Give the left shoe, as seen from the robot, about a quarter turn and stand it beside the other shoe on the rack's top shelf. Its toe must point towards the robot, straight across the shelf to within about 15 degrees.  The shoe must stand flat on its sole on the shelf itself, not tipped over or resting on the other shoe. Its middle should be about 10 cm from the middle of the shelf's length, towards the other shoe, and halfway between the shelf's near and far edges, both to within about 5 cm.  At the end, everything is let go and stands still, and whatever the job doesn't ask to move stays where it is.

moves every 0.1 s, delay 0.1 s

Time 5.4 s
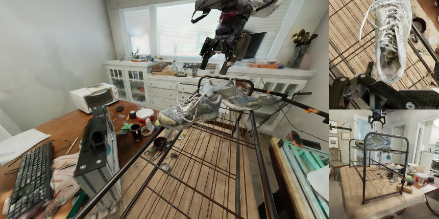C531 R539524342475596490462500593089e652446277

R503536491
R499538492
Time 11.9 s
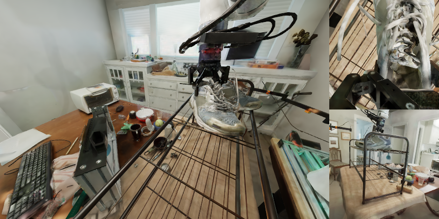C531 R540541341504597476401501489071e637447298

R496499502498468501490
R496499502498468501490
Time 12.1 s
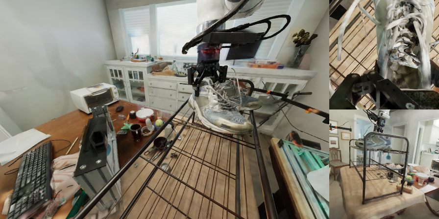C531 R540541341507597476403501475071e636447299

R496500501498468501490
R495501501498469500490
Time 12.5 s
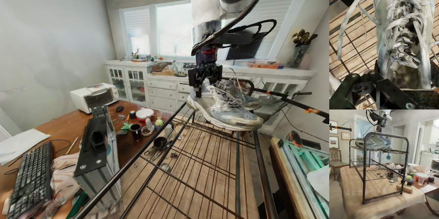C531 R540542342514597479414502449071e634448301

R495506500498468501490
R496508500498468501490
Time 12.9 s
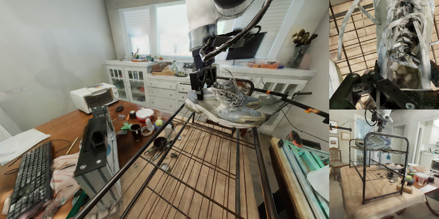C531 R541544343519597484431502428071e632449302

R495509499498473500490
R494506499498480501490
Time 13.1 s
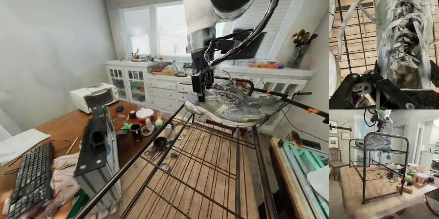C531 R541546344522597486440502420071e631449303

R494506499498487501490
R493507499498491501490
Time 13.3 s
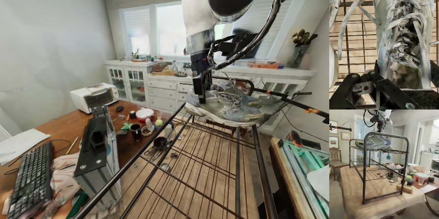C531 R541547344523596487445502416071e630449303

R493508499498493502490
R493510498498494502490
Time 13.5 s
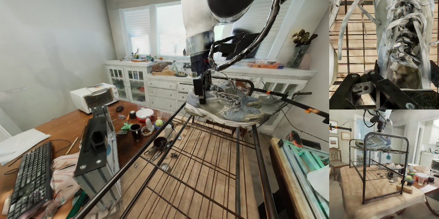C531 R542548344524596487446502416071e630449303

R492508498499494502490
R492506499499495502490
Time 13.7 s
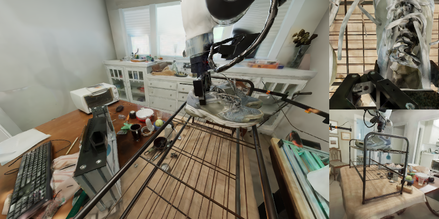C531 R542549343524596486446502416070e629450304

R492504499500495503490
R492503499500495503490
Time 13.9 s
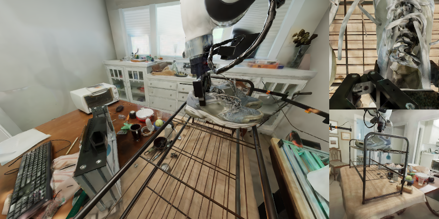C531 R542549344524596486446502416070e629450304

R492502499500495503490
R493502498500495503490
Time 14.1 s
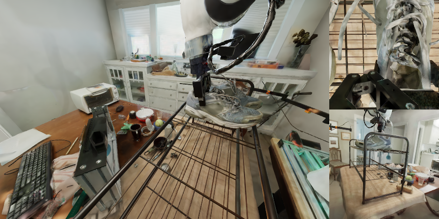C531 R541549344524596487447501415070e629450304

R494502498500496502490
R496502499499497501490
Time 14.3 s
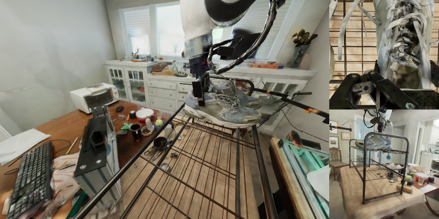C531 R540549343523597487449501414070e629450304

R499502500
hold
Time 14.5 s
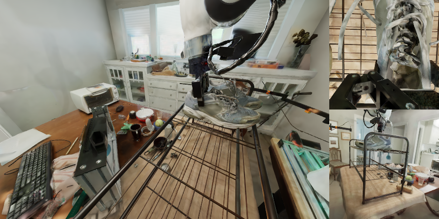C531 R540550343523597487450500413070e629450304

hold
hold
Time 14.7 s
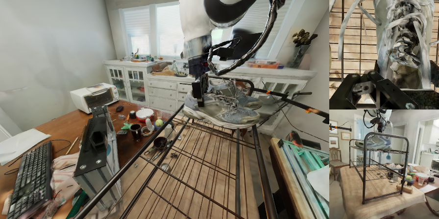C531 R540550343523596487451500413070e629450304

hold
hold
R500499501500501500519
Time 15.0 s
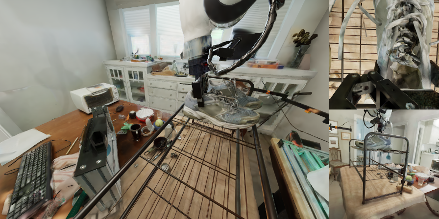C531 R540550343523596487450500413070e629450304

R500498500500500500519
R499497500500500500519
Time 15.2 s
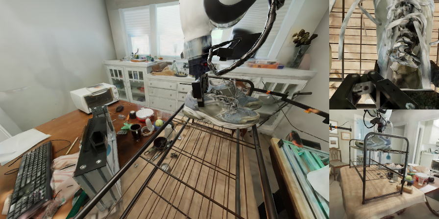C531 R540550343523597487450500413077e629450304

R499497500500500500512
R498488500
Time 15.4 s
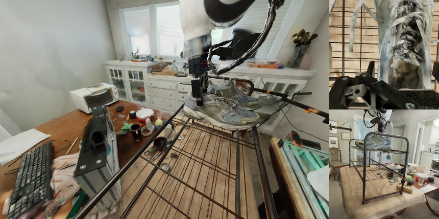C531 R539549344522597487450500413089e629450304

R497480501
R495464503
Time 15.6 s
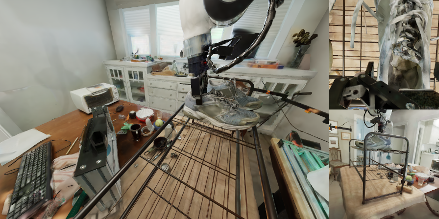C531 R538548344521597488450500413089e629450304

R493451504
R492443504
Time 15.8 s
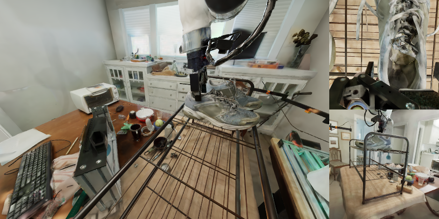C531 R537542345521597488450500413089e629450304

R490441505
R491447504
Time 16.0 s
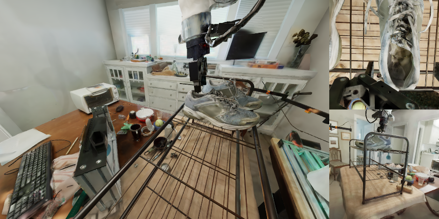C531 R536535346521597488450500413089e629450304

R490454504
R492473502499500497500
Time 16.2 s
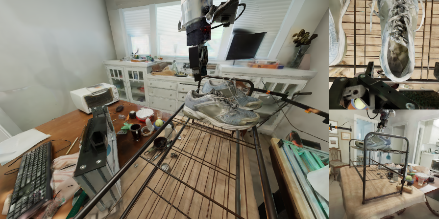C531 R534524347520597488450500413089e628450305

R494488500499500497500
R496500498499500497500
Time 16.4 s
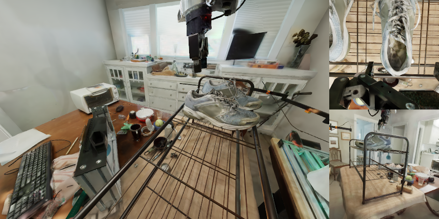C531 R533520348519597488450500413089e628450305

R498504497499500496500
R499504496499500496500
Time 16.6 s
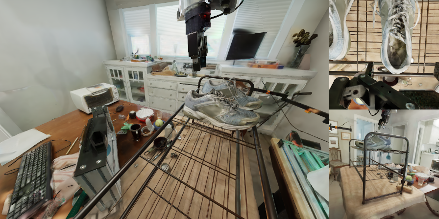C531 R533520348520597488450499413089e627451306

R499502496499500497500
R499501496
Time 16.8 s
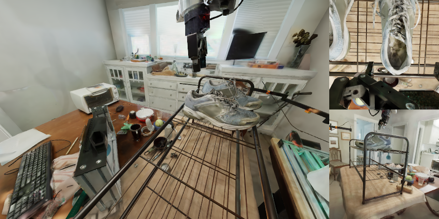C531 R533521348521597487451500413089e626451307

R499500498
hold
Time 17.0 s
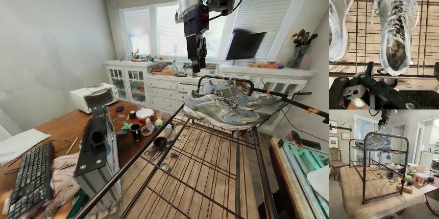C531 R533521347522597487451500413089e626451307

hold
hold
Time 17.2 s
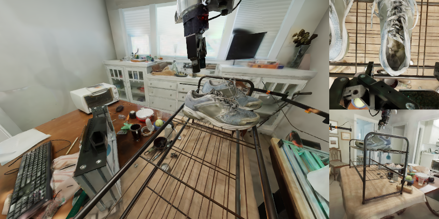C531 R533521347522597487451500413089e626451307

hold
hold
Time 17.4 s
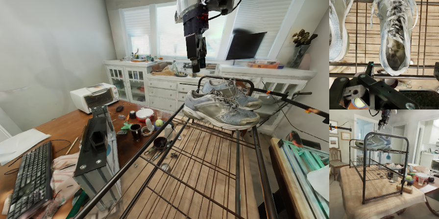C531 R533521347522597487450500413089e625451307

hold
hold
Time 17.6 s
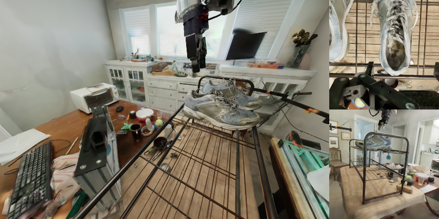C531 R533521347522597487450500413089e625451307

hold
hold
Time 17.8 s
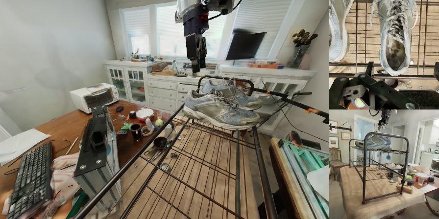C531 R533521347522597487450500413089e625451307

hold
hold
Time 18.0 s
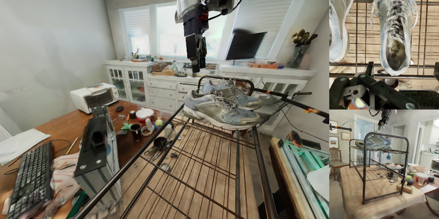C531 R533521347522597487450500413089e625451307

hold
hold
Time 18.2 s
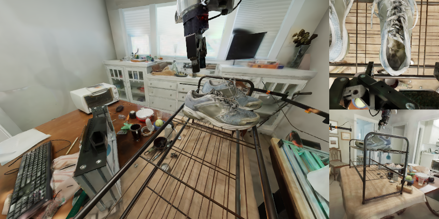C531 R533521347522597487450500413089e625451307

hold
hold
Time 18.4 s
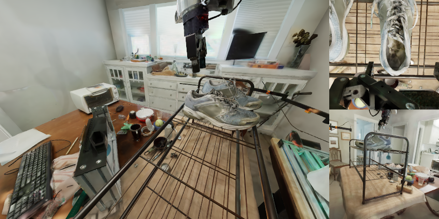C531 R533521347522597487450500413089e625451307

done
